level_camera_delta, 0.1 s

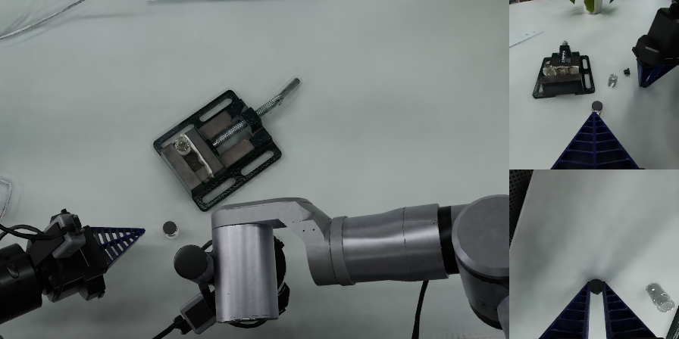R 2 1000 111, 0 100 0, -60 0 80, 18. L -162 944 165, 82 38 43, 48 -5 -87, 0. Camera 1012, 0 96 26, 100 0 0

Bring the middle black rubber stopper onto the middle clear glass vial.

R500497499500500500492 L500500500
